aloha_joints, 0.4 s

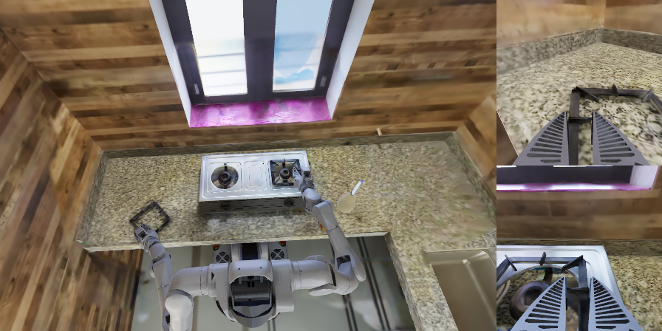R joints -89 -41 0 -122 60 -46 -31, 637 -312 156, 86 -1 -50, -1 -100 0, 38. L joints 119 9 -28 -119 -36 27 28, 385 618 22, 62 60 -50, 70 -72 0, 39. Camera -154 -4 1446, 54 -1 -84, -5 -100 -2
[2.072, 0.151, -0.491, -2.070, -0.630, 0.479, 0.490, 0.32, -1.551, -0.719, 0.000, -2.124, 1.040, -0.808, -0.533, 0.31]

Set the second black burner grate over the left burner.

[2.073, 0.163, -0.496, -2.073, -0.634, 0.489, 0.487, 0.00, -1.550, -0.720, -0.006, -2.121, 1.040, -0.806, -0.529, 0.00]
